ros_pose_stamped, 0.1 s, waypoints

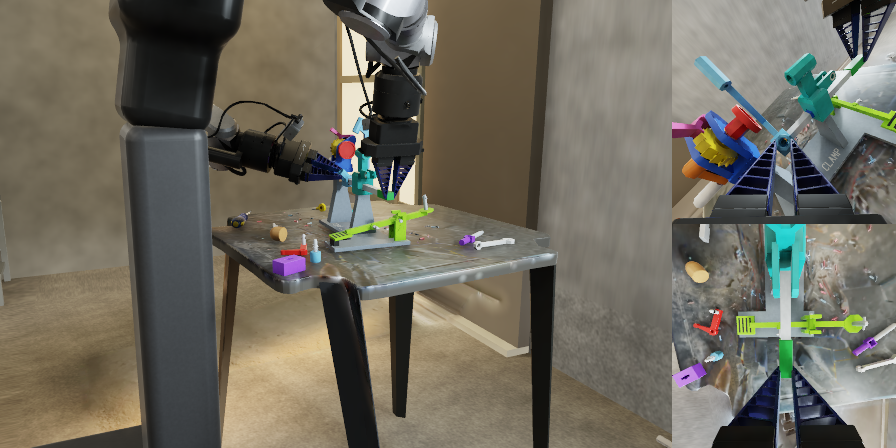R 352 -129 122, 2 27 -96, 100 -3 1, 16. L 340 89 135, 84 -50 -21, -53 -68 -50, 20. Camera -218 -1180 325, 39 90 -22, 92 -40 0
right_pose: {position: {x: 0.3516, y: -0.1287, z: 0.1215}, orientation: {x: -0.712, y: -0.689, z: -0.103, w: 0.090}}
right_gripper: {position: 0.0157}
left_pose: {position: {x: 0.3397, y: 0.0895, z: 0.1347}, orientation: {x: -0.668, y: 0.399, z: -0.628, w: 0.002}}
left_gripper: {position: 0.0200}

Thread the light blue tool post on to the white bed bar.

right_pose: {position: {x: 0.3526, y: -0.1305, z: 0.1219}, orientation: {x: -0.714, y: -0.687, z: -0.102, w: 0.088}}
right_gripper: {position: 0.0000}
left_pose: {position: {x: 0.3399, y: 0.0890, z: 0.1302}, orientation: {x: -0.667, y: 0.399, z: -0.629, w: 0.002}}
left_gripper: {position: 0.0000}
